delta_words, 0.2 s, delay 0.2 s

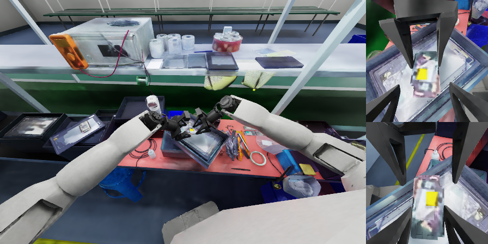R 65 526 370, -72 66 -24, -26 6 96, 45. L 13 514 358, 72 66 21, 24 5 -97, 73. Base. Head -18 50. Camera 788, -1 78 63, 100 1 0

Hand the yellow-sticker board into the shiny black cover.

R close 13 L right 2 down 1 away 1 tipaway 0 close 18 B500500500
